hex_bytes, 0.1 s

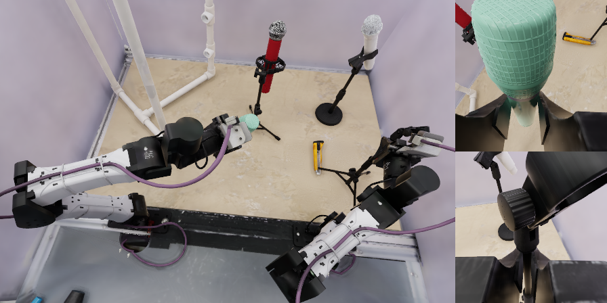R 456 605 353, 28 2 96, 96 3 -28, 9. L 33 571 358, 79 24 56, 44 42 -79, 33. Camera 869, 2 89 46, 100 -2 0

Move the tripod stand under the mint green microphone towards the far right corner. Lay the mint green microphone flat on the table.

76883781A7CF7ED80DFFF79B86A83B75976591BFFF
